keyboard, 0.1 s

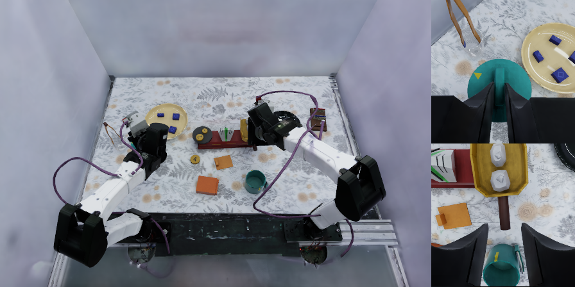R 142 827 490, -8 80 59, 100 6 5, 41. L -292 797 476, -57 39 72, 78 0 62, 12. Camera 968, -2 87 50, 100 2 0

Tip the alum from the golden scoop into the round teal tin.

R> f2 x1 L> x12
